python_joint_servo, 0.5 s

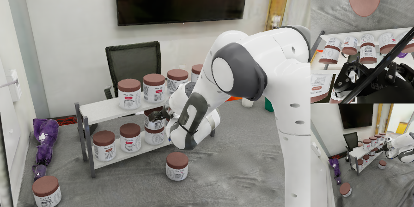R joints 31 24 -25 -130 -17 199 24, 687 111 228, 71 6 -70, -8 100 1, 87. Camera -259 433 843, 84 -26 -48, -29 -96 0
arm.servo_j([0.533, 0.411, -0.436, -2.275, -0.296, 3.471, 0.411])
arm.gripper.move(0.087)

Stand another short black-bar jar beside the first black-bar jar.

arm.servo_j([0.434, 0.650, -0.353, -2.052, -0.301, 3.499, 0.453])
arm.gripper.move(0.086)
